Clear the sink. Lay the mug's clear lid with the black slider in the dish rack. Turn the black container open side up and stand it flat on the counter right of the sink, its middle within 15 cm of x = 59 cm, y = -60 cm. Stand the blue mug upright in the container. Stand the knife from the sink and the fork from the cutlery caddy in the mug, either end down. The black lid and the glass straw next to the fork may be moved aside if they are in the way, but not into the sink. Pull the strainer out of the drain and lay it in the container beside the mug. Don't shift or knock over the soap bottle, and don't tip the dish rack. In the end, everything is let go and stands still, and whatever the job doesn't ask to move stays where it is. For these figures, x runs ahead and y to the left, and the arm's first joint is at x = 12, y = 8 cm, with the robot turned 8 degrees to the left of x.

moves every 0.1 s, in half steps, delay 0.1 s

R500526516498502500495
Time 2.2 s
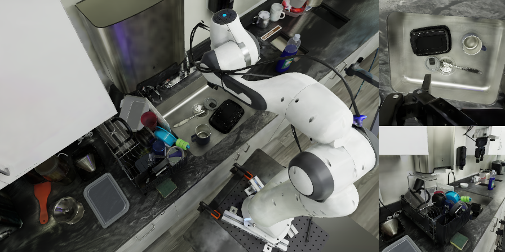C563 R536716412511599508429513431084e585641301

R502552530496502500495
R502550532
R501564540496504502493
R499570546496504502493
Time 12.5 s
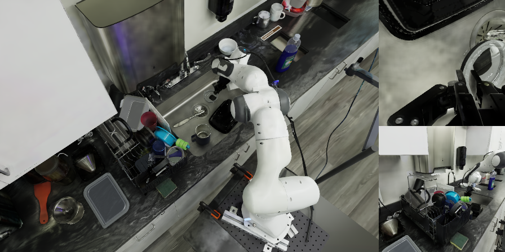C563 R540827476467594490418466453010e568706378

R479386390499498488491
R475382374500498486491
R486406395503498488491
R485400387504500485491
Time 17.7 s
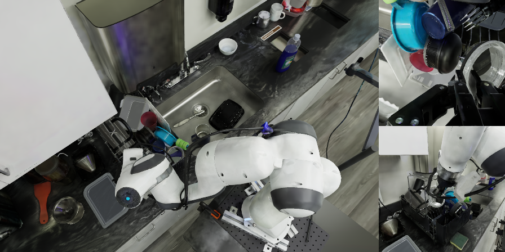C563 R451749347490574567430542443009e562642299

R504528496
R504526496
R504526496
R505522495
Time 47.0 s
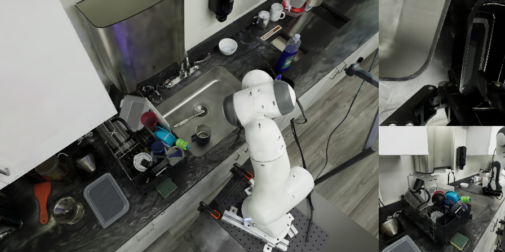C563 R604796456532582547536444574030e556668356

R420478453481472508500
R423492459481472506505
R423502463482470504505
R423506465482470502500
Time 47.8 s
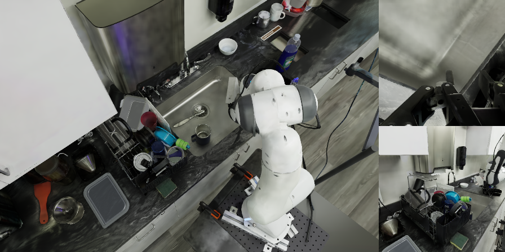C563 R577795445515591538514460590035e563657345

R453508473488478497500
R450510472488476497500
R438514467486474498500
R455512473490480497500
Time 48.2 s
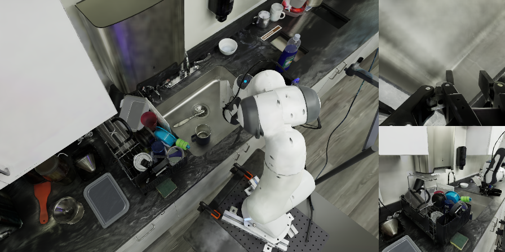C563 R566796441510593534502465594035e564655343

R453514473488480497500
R448516472488478497500
R438518469486476498500
R457514477490482497500
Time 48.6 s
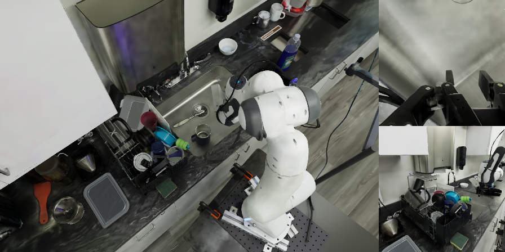C563 R553797436505596529487472595035e564654342

R453516477488482497500
R449518478488480497500
R437522475486476498500
R454518485488484497500
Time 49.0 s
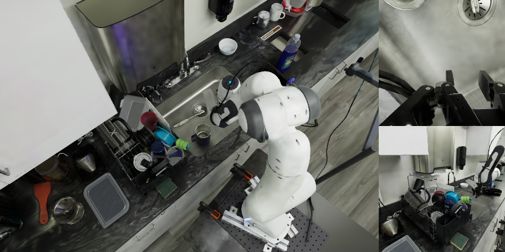C563 R545798432503597525476477594035e563654341

R450522486488484497500
R446524484486480498500
R435528479484478498500
R427534476482474498500
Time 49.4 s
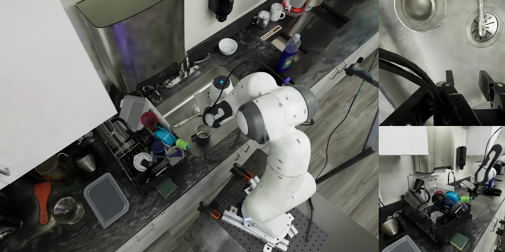C563 R534799427501598519464482592035e562654341

R425540477480474498500
R431544480482476498500
R440558483480476498500
R448566486480478498500
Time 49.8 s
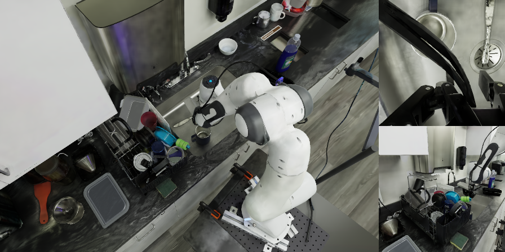C563 R520801420500599510448491585035e560655342

R457568491482480498500
R468564498484486498500
R480564504488492499500
R491562509492498499500
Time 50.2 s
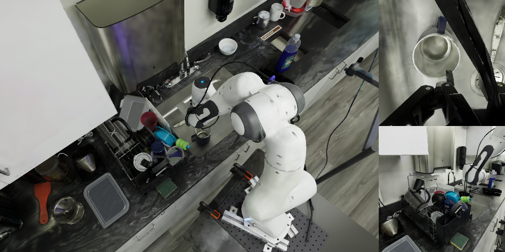C563 R514806417500600504439497579035e557658345

R499560510494502501500
R501556510494502501500
R499552512
R497550512
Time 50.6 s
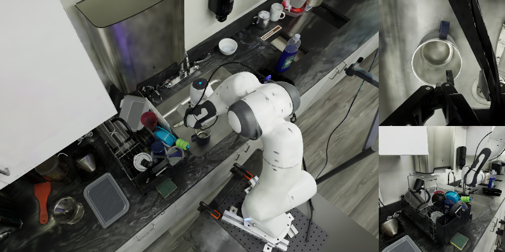C563 R513810416501600501437499577035e556661348

R497548512
R497548512
R500544514
R500538514
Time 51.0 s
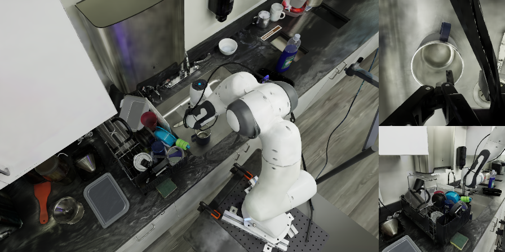C563 R513813416501600500436500577035e555662350

R500534514
R500532514
R500530514
R500530514
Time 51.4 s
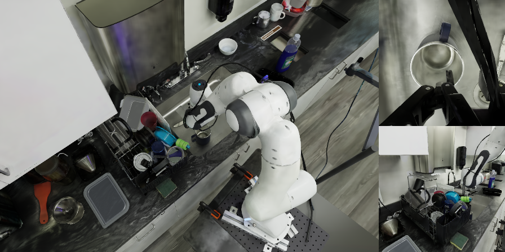C563 R513814416501600500437500577035e555664351

R501528512
R503522510
R503512508
R503502506
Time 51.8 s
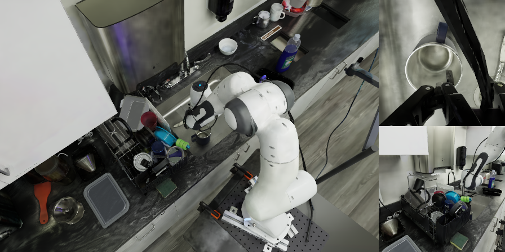C563 R513818417500600500438500578035e554666353

R500496502
R500494500
R502494498
R502494496
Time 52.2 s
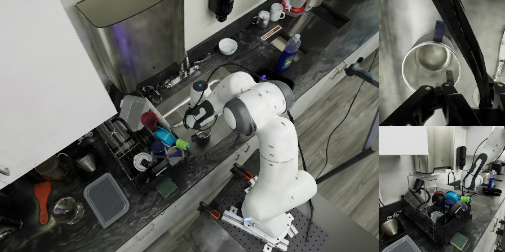C563 R513818418499600500438499579035e554666353

R502494496
R502496496
R502496496
R502496496
R502496496
R502496496
R501496494
R503498494
R503498494
R504498496
hold
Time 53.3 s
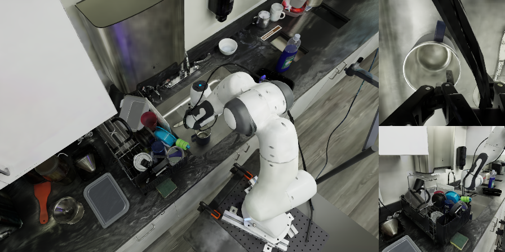C563 R513818418500600500438500578035e554666353

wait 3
R502520504
R507538505
R505562505
R501582508
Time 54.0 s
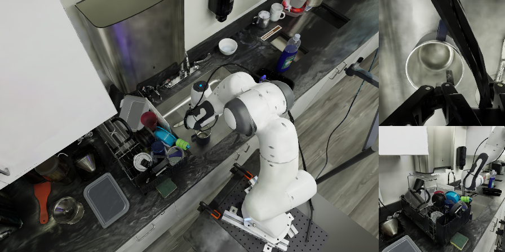C563 R514819417500600500439500579035e554666353

R495590511
R490592515
R488572520
R486552522
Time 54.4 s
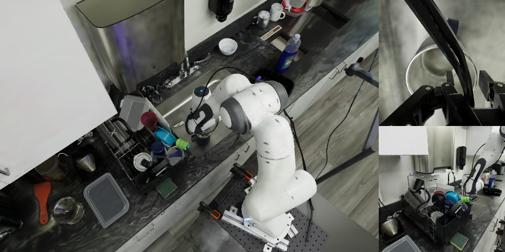C563 R516828416501600499439502579035e552671357

R486534522502498502466
R486524520502498502466
R488520518502498502468
R490520515502498502477
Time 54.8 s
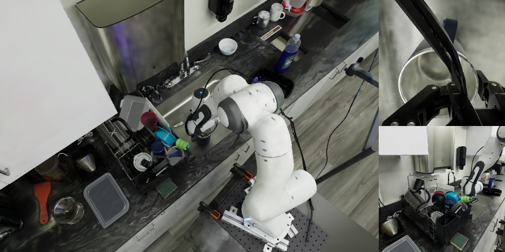C563 R515831417501600499439501579015e550674359

R491522513502498502486
R493524511502498502494
R493494511502498502494
R495462511502498502495
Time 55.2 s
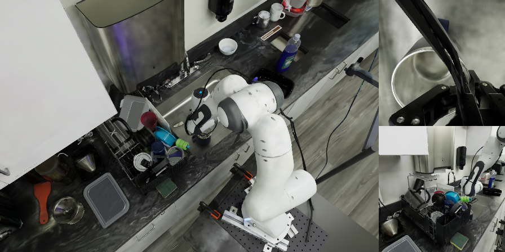C563 R515831417501600499439501579006e550674359

R499416512
R506372513
R537350524500500500495
R568342530
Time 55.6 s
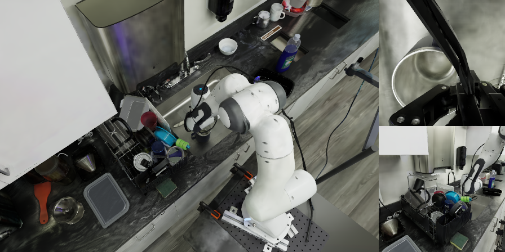C563 R514824420500600501439499580006e552671356

R591372534498500500495
R603404534496502500495
R600432530
R571456518
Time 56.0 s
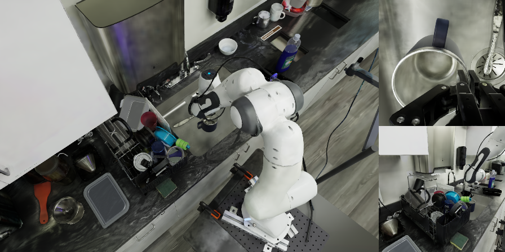C563 R525807428500600501442499581006e559662350

R565460519498500500495
R563456523
R570448532498500500495
R560450527
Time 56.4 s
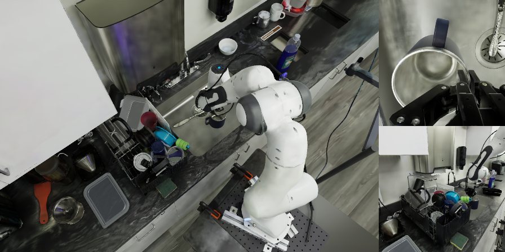C563 R535804432501600501443500582006e563660350

R564448533498500502495
R567448534498502502495
R575446539
R562452531
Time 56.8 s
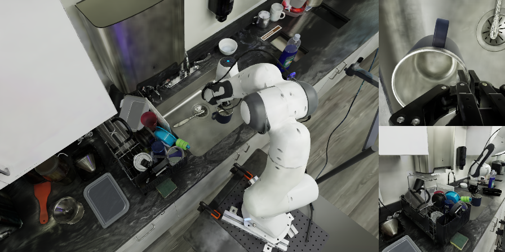C563 R544799438501600501445500584006e567659349

R564450533498500502495
R566450532496502502495
R573446538496504502495
R560452531
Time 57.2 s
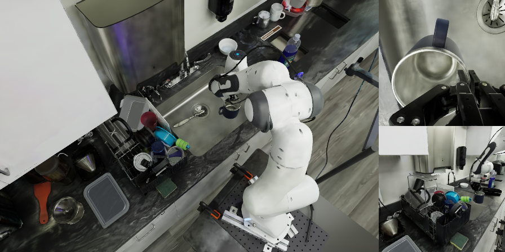C563 R554795443501600501448500585006e570658350

R564452533498502502495
R566452532498502502495
R575450537498502502495
R562456529
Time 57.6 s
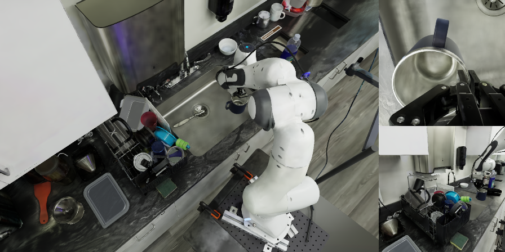C563 R563790448501600501451500587006e573658350

R566456530498502502495
R570458532498504502495
R577456537498506502495
R564462533
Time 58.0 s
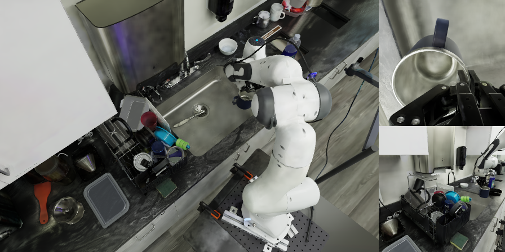C563 R575785454501600501454500589006e576659351

R569466536498504502495
R571470540496504502495
R580472545496504502495
R567478538
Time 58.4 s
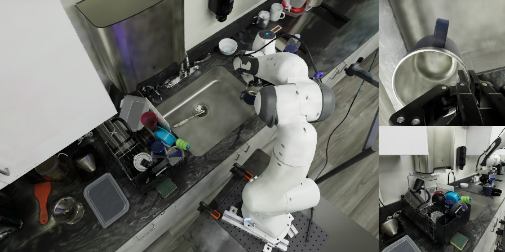C563 R585781458501600501458500591006e578660352

R571480542498502502495
R574480544
R582478549498502502495
R569482540
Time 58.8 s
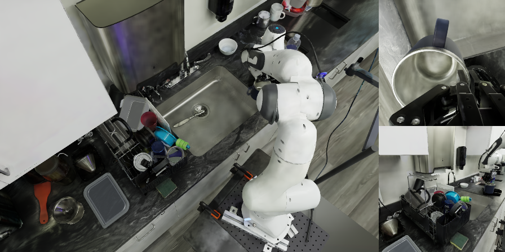C563 R593779463501600501460500592006e581662354

R574484544498502502495
R576486545
R585484550498502502495
R572488544
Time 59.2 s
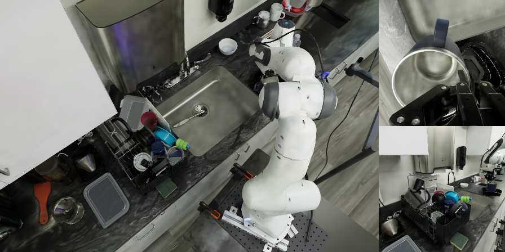C563 R605777469501600500463500593006e584666359

R574490546
R572490544498500502495
R572490544
R567492542
